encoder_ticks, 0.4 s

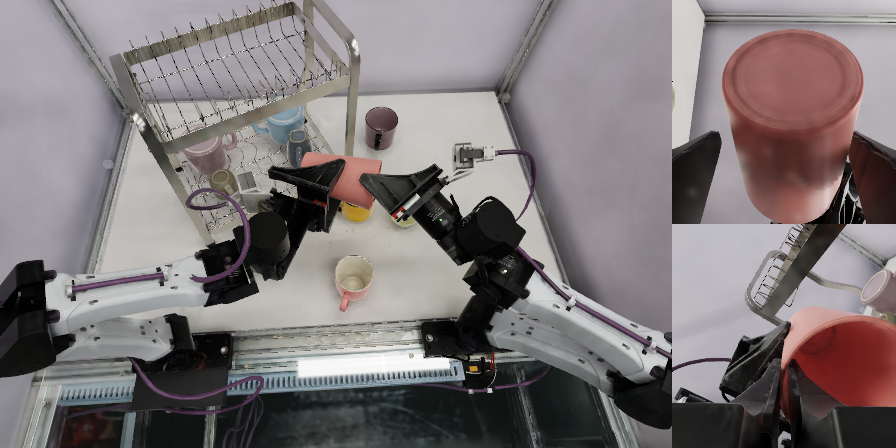R joints 49 35 30 18 9 60, 193 -81 358, 75 62 23, 45 -23 -86, 6. L joints -71 68 42 24 -46 -91, 220 -26 313, 91 -42 -2, 1 -2 100, 89. Camera -155 -4 857, 47 -3 -88, -6 -100 0
2608,2448,2387,2253,2152,2733,6,1244,2822,2521,2325,1526,1011,89

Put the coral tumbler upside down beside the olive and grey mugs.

2600,2449,2389,2254,2137,2736,0,1271,2853,2549,2344,1557,1013,57
